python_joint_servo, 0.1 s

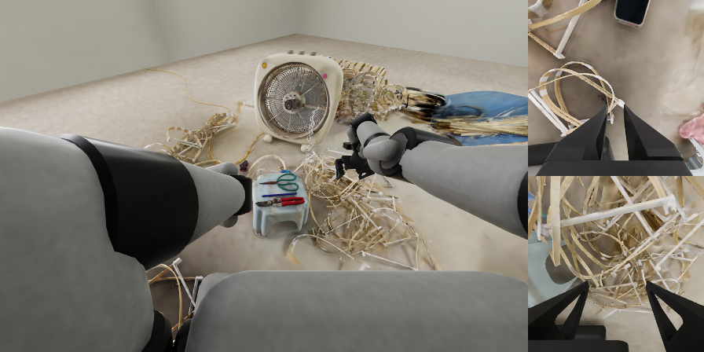R joints -49 -5 28 -29 -48 68 -38, 592 -285 187, 8 0 -100, 3 -100 0, 89. L joints -39 -27 98 -101 -65 77 -24, 303 436 166, 3 12 -99, 99 -17 1, 25. Torso joints 10. Base. Camera 65 60 733, 70 0 -72, 0 -100 0
right.servo_j([-0.862, -0.090, 0.484, -0.504, -0.841, 1.189, -0.668])
right.gripper.move(0.089)
left.servo_j([-0.674, -0.466, 1.718, -1.762, -1.133, 1.340, -0.419])
left.gripper.move(0.025)
torso.move(0.010)
base.move(0.000, 0.000, 0.000)

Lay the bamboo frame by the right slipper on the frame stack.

left.servo_j([-0.685, -0.466, 1.740, -1.752, -1.139, 1.332, -0.418])
left.gripper.move(0.026)
